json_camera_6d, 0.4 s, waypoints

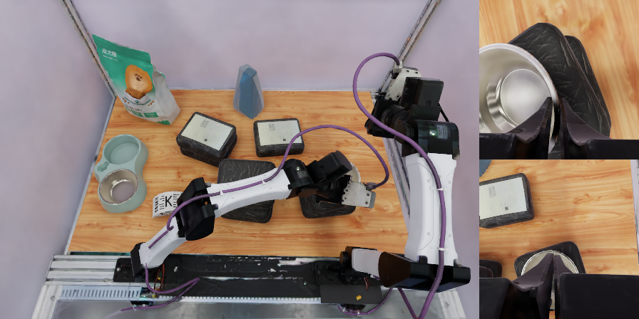R 340 -96 756, 1 -36 93, 99 13 4, 0. L 290 102 862, 74 29 60, -25 96 -15, 8. Camera 947, -1 -51 -86
{"right": {"position": [0.340, -0.096, 0.756], "rotation": [0.134, -0.923, -0.360, 0.991, 0.128, 0.040], "gripper": 0.000}, "left": {"position": [0.290, 0.102, 0.862], "rotation": [0.620, 0.042, -0.784, -0.254, 0.956, -0.150], "gripper": 0.008}}

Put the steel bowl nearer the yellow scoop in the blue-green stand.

{"right": {"position": [0.340, -0.096, 0.756], "rotation": [0.133, -0.923, -0.362, 0.991, 0.127, 0.039], "gripper": 0.000}, "left": {"position": [0.283, 0.086, 0.841], "rotation": [0.632, 0.014, -0.775, -0.219, 0.962, -0.161], "gripper": 0.000}}
